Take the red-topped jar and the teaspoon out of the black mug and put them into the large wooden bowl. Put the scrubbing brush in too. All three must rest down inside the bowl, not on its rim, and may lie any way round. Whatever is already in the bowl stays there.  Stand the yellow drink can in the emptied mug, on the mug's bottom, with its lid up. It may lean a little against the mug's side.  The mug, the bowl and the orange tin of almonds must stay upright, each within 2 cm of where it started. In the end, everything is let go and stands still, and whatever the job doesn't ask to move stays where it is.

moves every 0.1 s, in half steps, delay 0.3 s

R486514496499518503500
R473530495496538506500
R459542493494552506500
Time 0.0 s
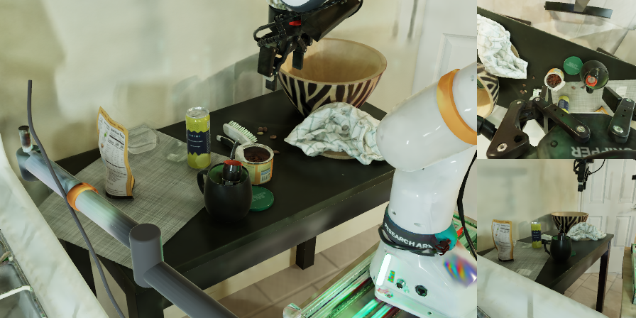C533 R524640533500599515440512421089e610556442

R454550497494558508500
R451554500493562509493
R450558503493568509493
R448562501493574511492
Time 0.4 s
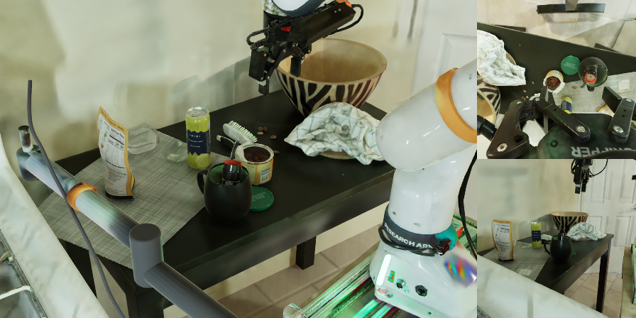C533 R520645531500599512425508434089e607554444

R446566502493578511500
R446570502491580512495
R448572501491580512500
R449574501491582512495
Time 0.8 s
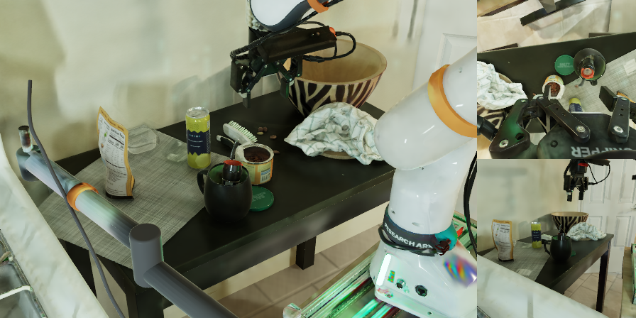C533 R514652530499600508409503459080e599551447

R449574501491582512500
R453570499491576510495
R456564501491570510500
R470544504494550508500
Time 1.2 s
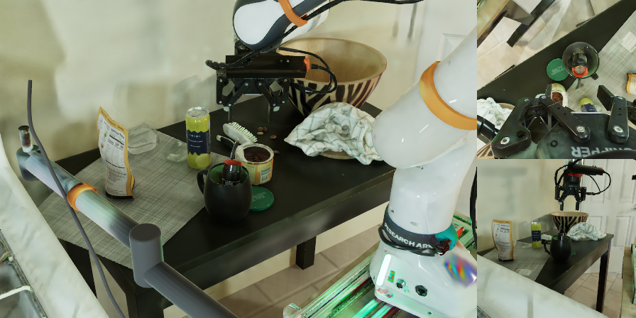C533 R507662529496600505400497498075e590547453

R479524507498530505500
R488510508499516503500
R490500508501508502500
R490496508501506504500
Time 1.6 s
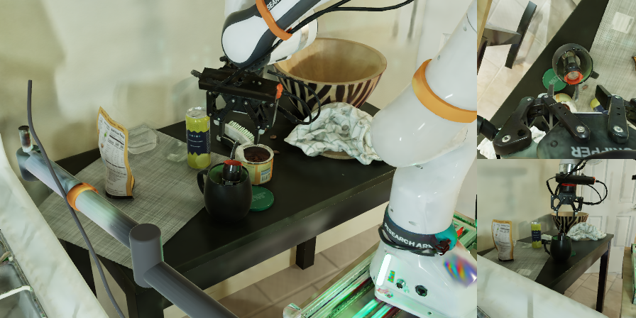C533 R502671528494600502404494529071e583546458

R490496508
R491496505
R495498504
hold
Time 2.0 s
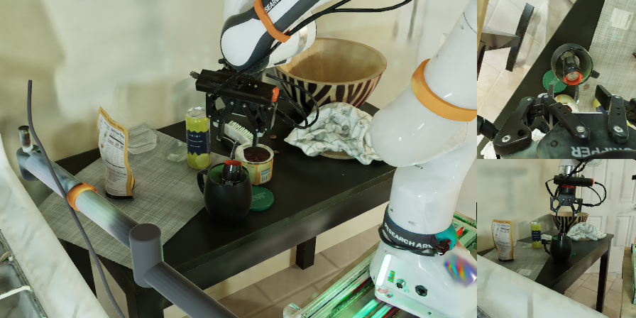C533 R501672528494600502406493533071e581545460

hold
hold
hold
R497516499498500494500
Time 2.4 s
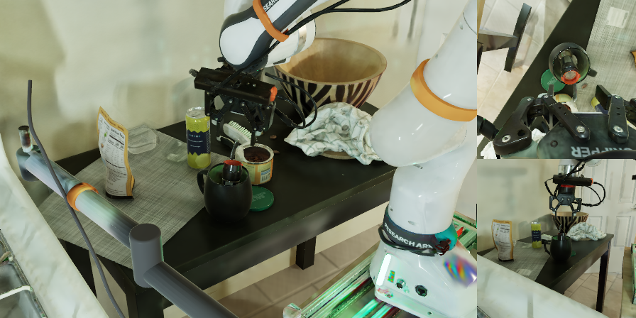C533 R501672529493600503406492534071e581545460

R496532499497502491500
R492554501495502487500
R491570503495502485500
R491572505496500489500
R494566506497500492500
R496556508
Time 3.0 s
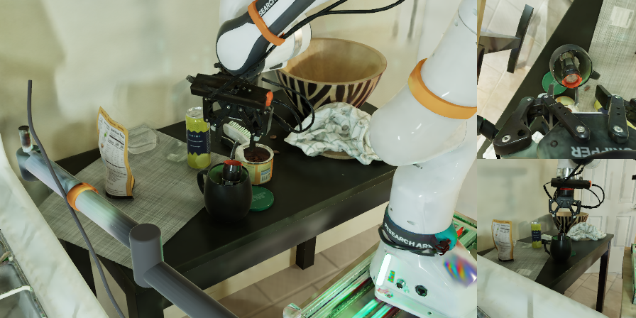C533 R500676528496600501406496535071e578545463

R498546507
R500530506
R501516504
R501506504
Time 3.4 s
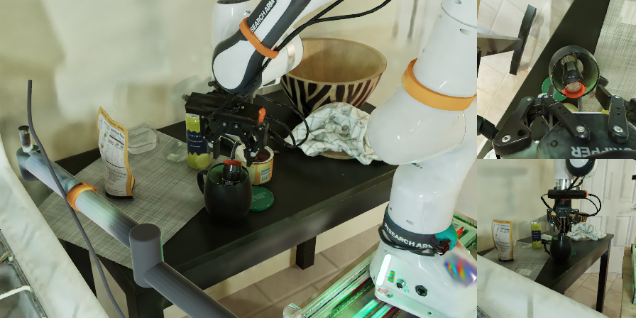C533 R499685528499600499407499536071e571545472

R504502505
R504500505503496497460
R506502504503496497460
R505502502502498499460
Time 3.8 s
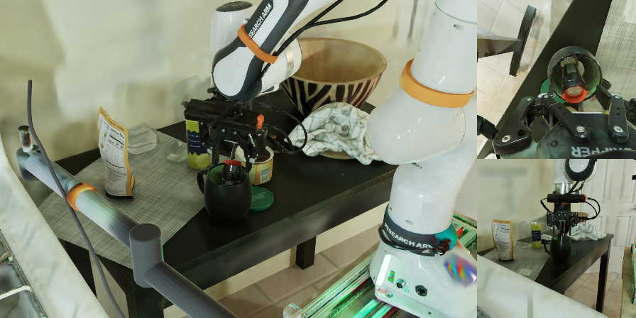C533 R498688528499600499407500536071e569545475

R503502501502500499460
R503484501500500500460
R505468502500500500460
R505442502500500500460
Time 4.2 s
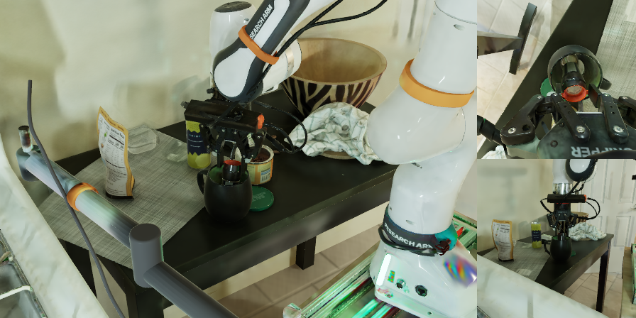C533 R499688529500600500406500535043e569545475

R508420504500500500460
R510386503
R513362502
R514344497
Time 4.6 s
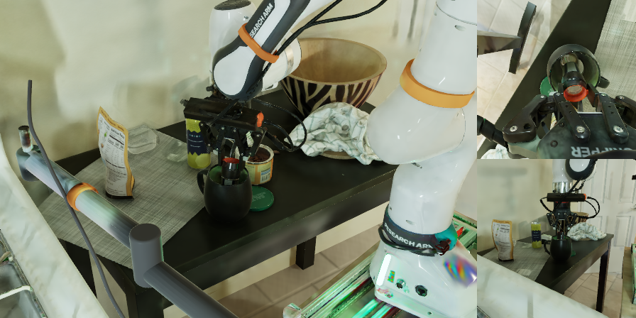C533 R498686529500600501407500536043e570545473

R513336493
R510342486496496501490
R507350483494496502490
R503382478492494503490
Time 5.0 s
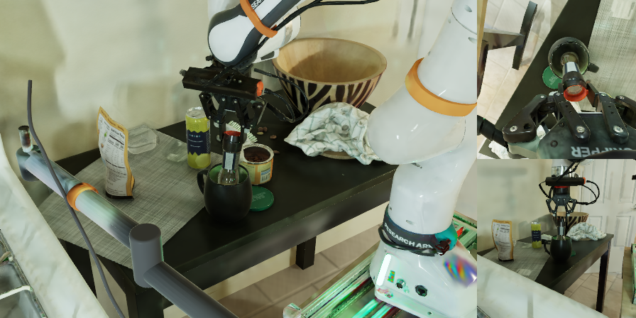C533 R499666533501600502407500537043e578545462

R503410478493494505490
R502444476491494503490
R502468476491494503490
R500482477491494503490
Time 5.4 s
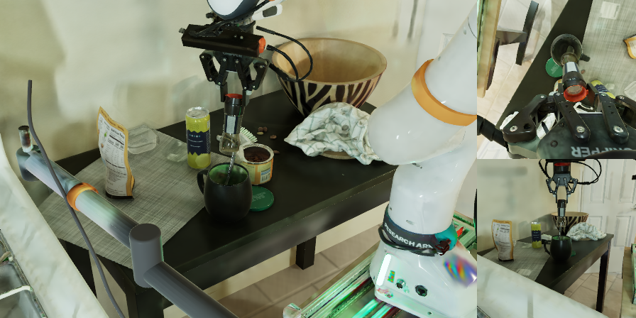C533 R500650534502600504407500537043e583546454

R500486477491494503490
R500486477491494503490
R500486477491494503490
R498486482493496505490
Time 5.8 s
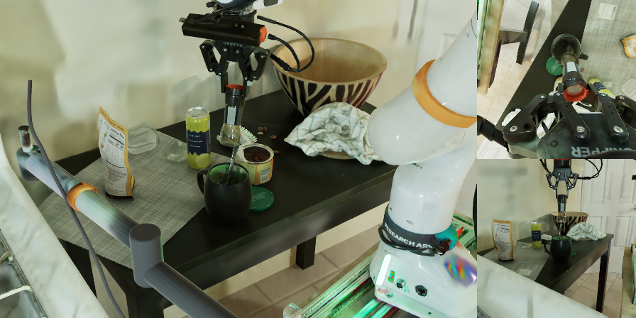C533 R500646533502600504407500537043e585547452

R498488488495498504490
R500492494
hold
hold
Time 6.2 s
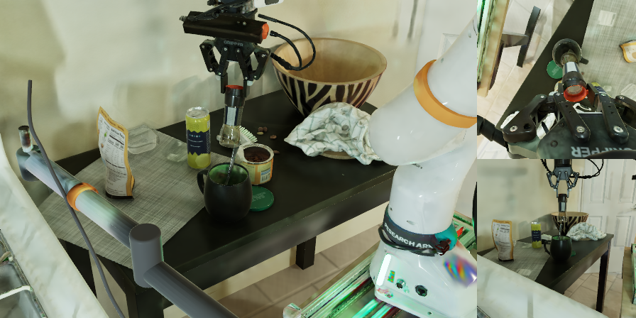C533 R500645531500600500406500535043e586547452

hold
hold
hold
hold
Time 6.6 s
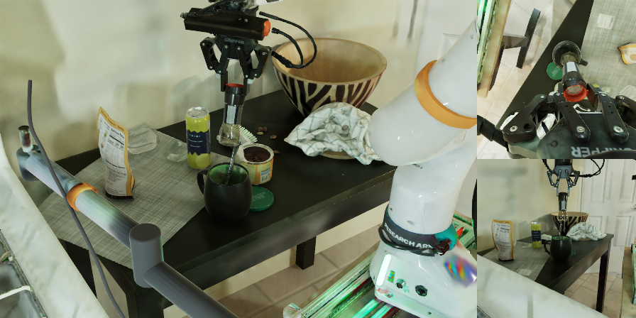C533 R500644530500600500406500535043e586547452

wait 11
R511498519501504502490
R522498539499506503490
R545494575496514506490
R562492605493518511490
R576490632492520513490
R579488648490522514490
R578488655490522514490
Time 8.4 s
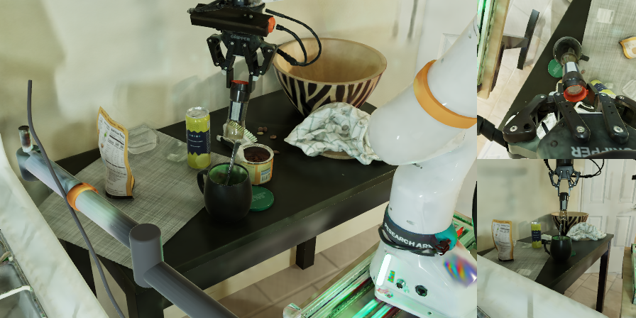C533 R506644538497600498409499541043e586547454

R574490656490522514490
R570492658488522515490
R568492656488522515490
R568492656488522515490
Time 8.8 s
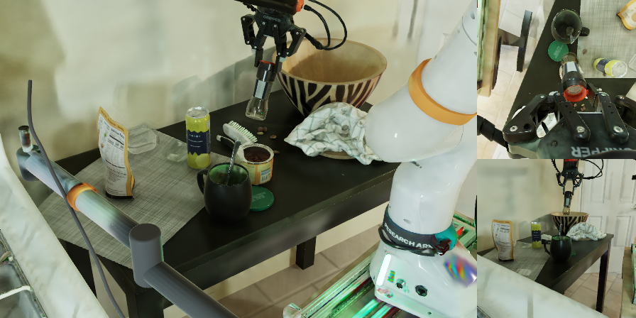C533 R519642557490599494415495552043e584545460

R569492656486522515490
R570494658486522513490
R571494660486522513490
R569502662486522513490
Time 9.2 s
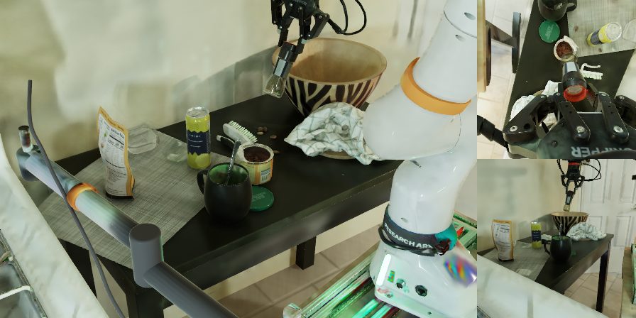C533 R531641579481598492424490564043e581545474

R568508663486520513490
R566526663484520516490
R565540662484520516490
R562562658486522513490
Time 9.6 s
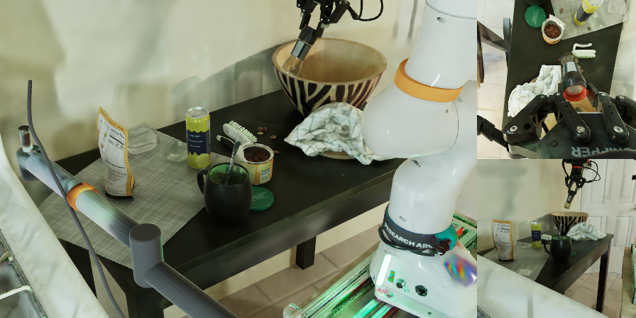C533 R544640601473596491434488574043e579547492

R561578655486522513490
R553598645486520513490
R548610636486520515490
R543622629486520515490
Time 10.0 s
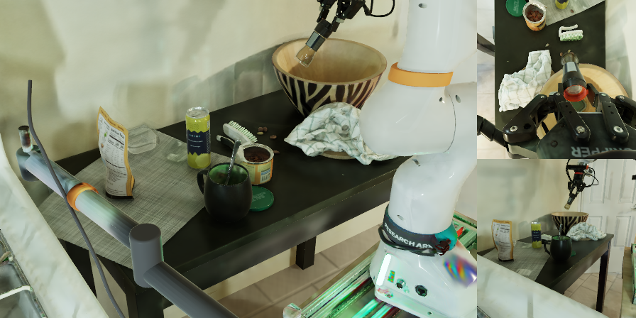C533 R556646623463592489446488584043e578556513

R541630623486522515490
R534620609488520513490
R528610598489520512490
R514584578491514510490
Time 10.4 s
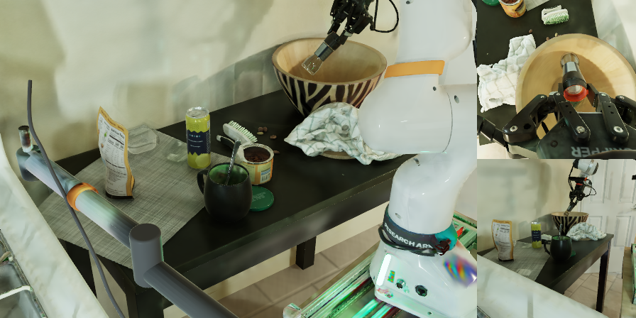C533 R565663641455589489458490590043e581571533

R503562558494510506490
R495546540496506506490
R490538527497504503490
R489536517
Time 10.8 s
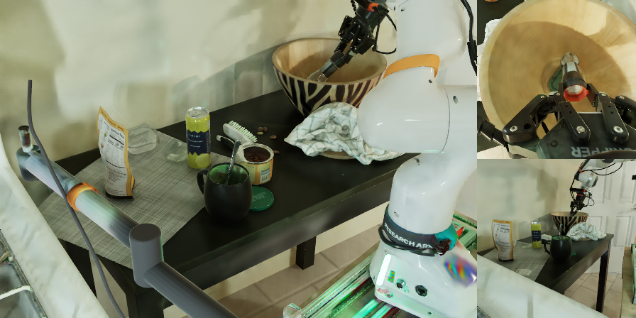C533 R572682654450586490467492594043e585590546

R489538512
R489528510
R491518510
R491506512
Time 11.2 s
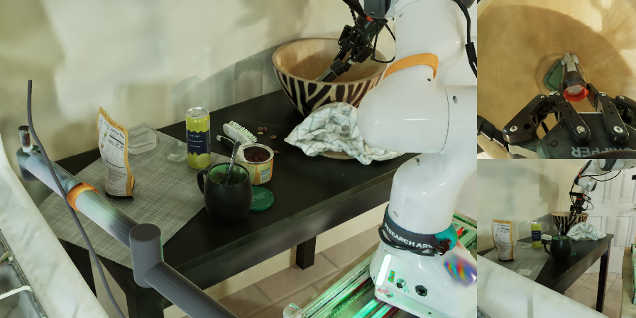C533 R572687656449586489467492594043e587597549

R493502511
R493502511499504503528
R493502509499504503528
R493502509499504503528
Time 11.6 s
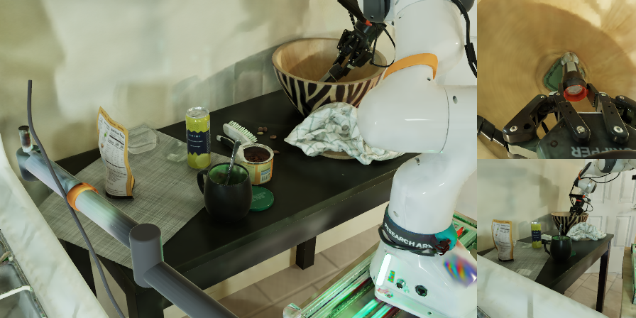C533 R572690656449585489467493594043e587599549

R495502504500502500521
R498504501500500500512
hold
hold
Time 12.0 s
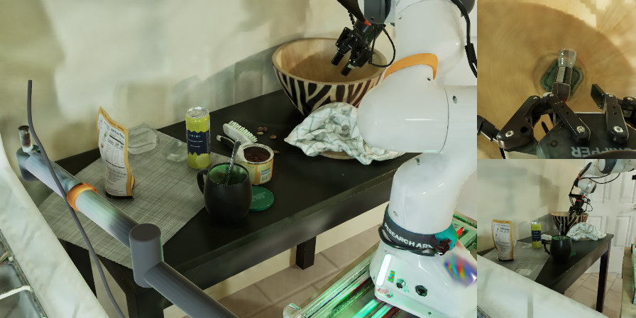C533 R571690657448585489469493595063e587600550

hold
hold
hold
hold
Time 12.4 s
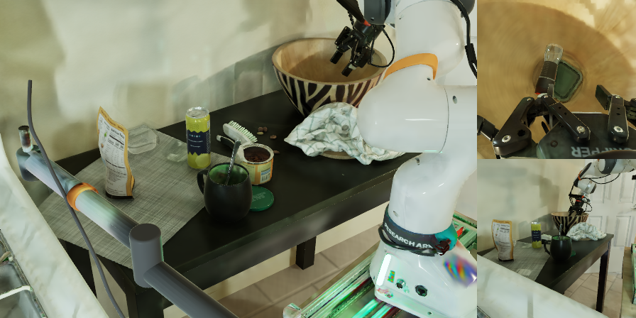C533 R570690657448585489469493595071e587600550

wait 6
R492484484501498497500
R482468466502496495500
R461442431505490490500
R442420395507486485500
R425408359508482480495
R420404331508480480495
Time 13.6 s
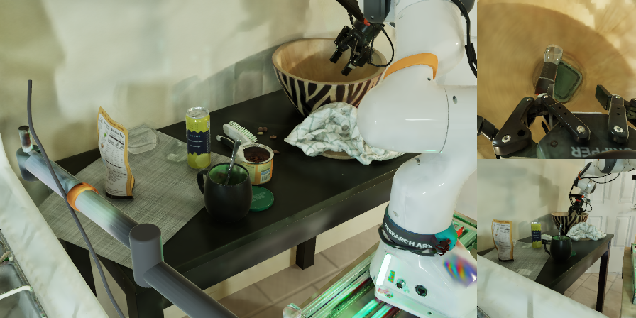C533 R569689656448585490468492595071e586597548

R422416309507480478495
R429432298508480480500
R432452293510482480500
R434466292510482480500
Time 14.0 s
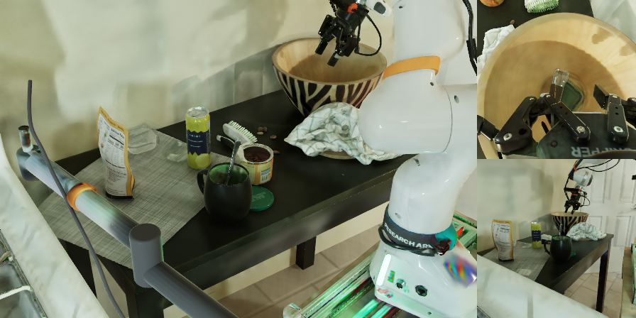C533 R557677645456589489460491591066e578578538

R434480292510484480500
R432488295510484481500
R430492300510486481494
R429492304510486481494
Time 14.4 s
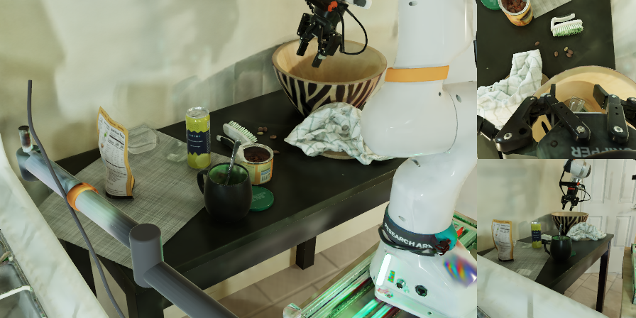C533 R543669621467594489449492586065e572560519

R431490308510486481494
R432490312513484483500
R433490316513484483500
R435492319513484483500
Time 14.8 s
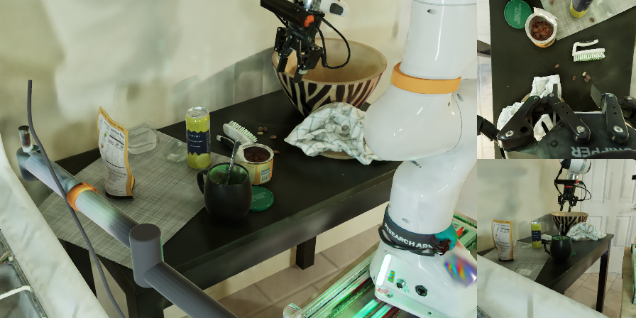C533 R528668592479597490439495579058e572549498

R436492323513486483500
R437494327513486483500
R441498336514486485494
R446500345512486485494
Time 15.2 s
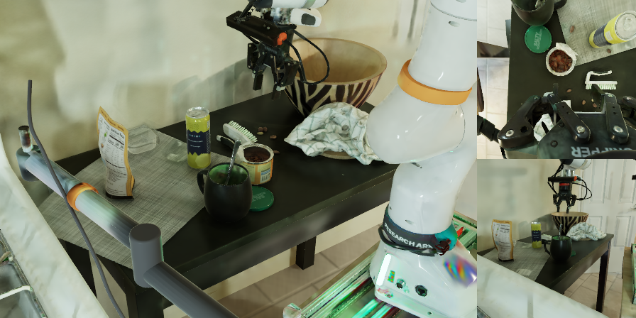C533 R515668570488599493432497573057e575546484

R463504377511490488495
R478506406509492490500
R498506446506496494500
R510504473
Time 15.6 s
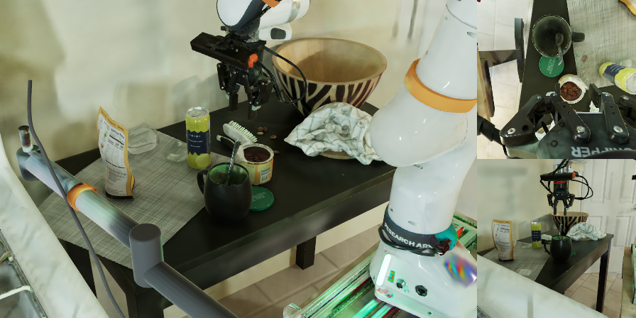C533 R503667546497600497426500567051e577544473

R518504490
R518502496
R518502496
R518502496
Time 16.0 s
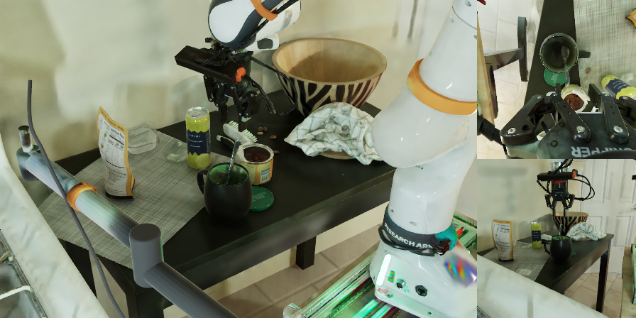C533 R499667537500600499424500564050e578544469

R516502497
R512500498
R506498500
hold
hold
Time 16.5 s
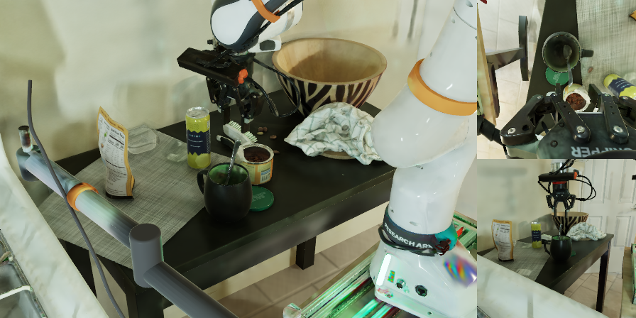C533 R501668537501600500424501565050e579544468

hold
R496502499
R496502499
hold
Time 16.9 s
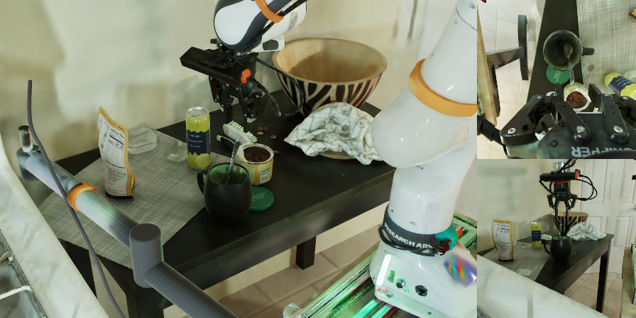C533 R502668537500600500424500565050e579545467

hold
hold
hold
hold
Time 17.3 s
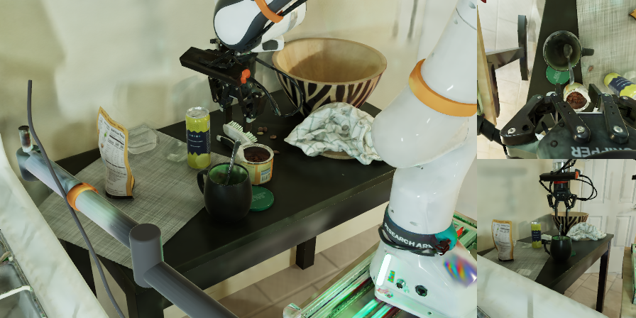C533 R501668537500600500424500565050e579544467

hold
R498518501
R498532501
R498554501
R499568498
R499568498
R499562496
R497550497
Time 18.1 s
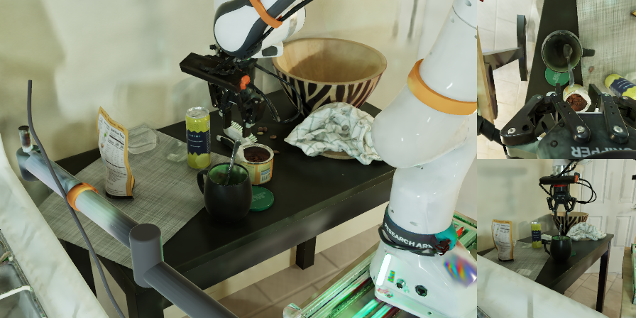C533 R501673537500600500424500565050e577545470

R497542497
R497526497
R499516498
R499506498500500500460
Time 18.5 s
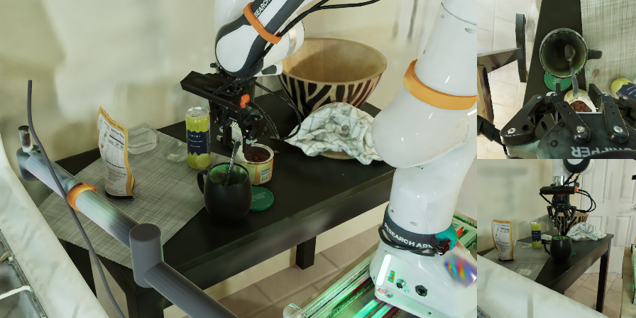C533 R501681537500600500424500565050e573545475

R499502498500500500460
R499500498500500500460
R499500498500500500463
R499500498500500500472
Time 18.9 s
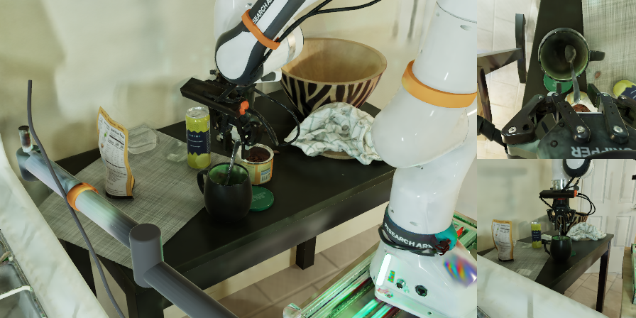C533 R501684537500600499424501565043e571545478

R499500498500500500481
R501482497500500500490
R501466497500500500494
R506438500500500500494
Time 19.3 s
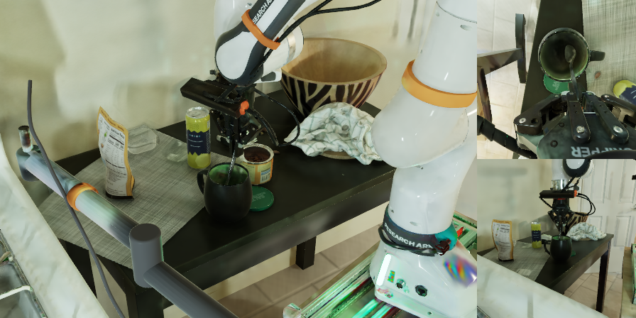C533 R501684537500600499424500565009e571545478

R510414499500500500494
R516382497
R522360497
R526350495
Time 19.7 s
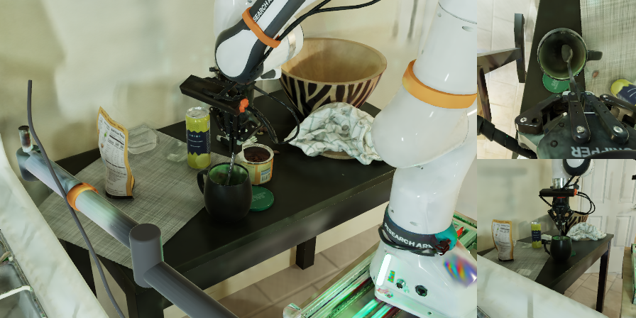C533 R500681537500600501424499565007e573545475

R528348495
R523372492
R518396492494498502494
R513436489494498500494
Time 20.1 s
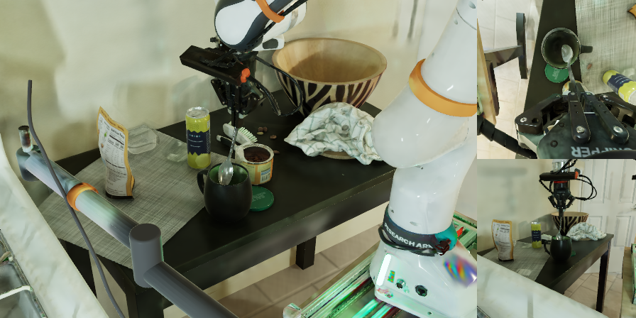C533 R502662538501600502425499566007e581545465

R509464490492496501494
R507482491492496501494
R506488492492496501494
R506488492492498501494
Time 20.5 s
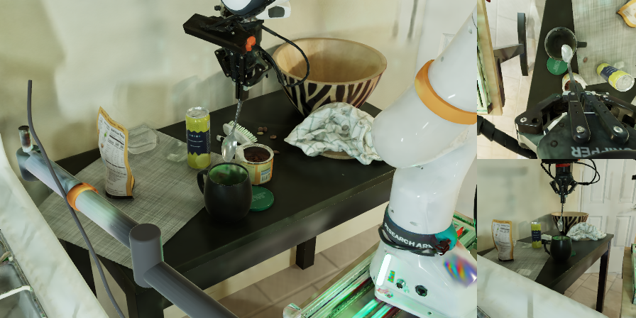C533 R504651538500600504425498566007e587546459

R506488492492498501494
R504486494494498500494
R503488497
R501492497
